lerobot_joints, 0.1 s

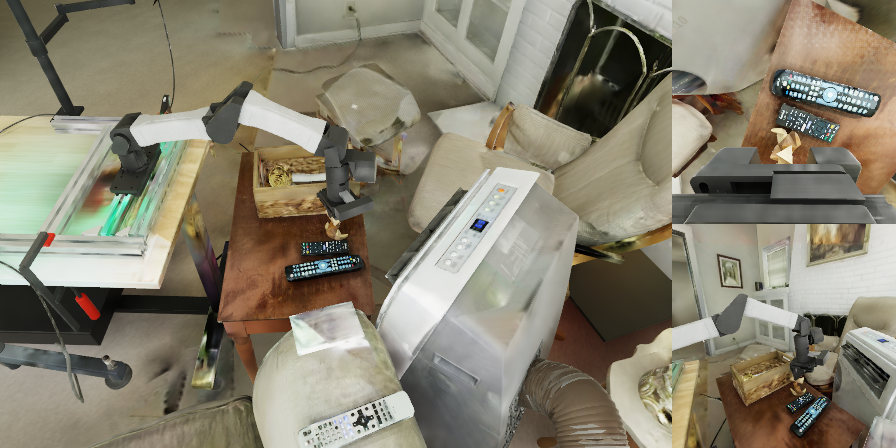R joints -8 167 146 -65 5 54, 518 -49 94, 6 -9 -99, -89 -46 -1, 18. Camera 543 -869 943, -1 67 -74, 100 2 0
{"j1.pos": -7.9, "j2.pos": 167.2, "j3.pos": 146.0, "j4.pos": -64.7, "j5.pos": 4.6, "j6.pos": 54.5, "grip.pos": 25}

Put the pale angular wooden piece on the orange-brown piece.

{"j1.pos": -7.9, "j2.pos": 166.5, "j3.pos": 145.3, "j4.pos": -64.3, "j5.pos": 4.5, "j6.pos": 54.4, "grip.pos": 19}
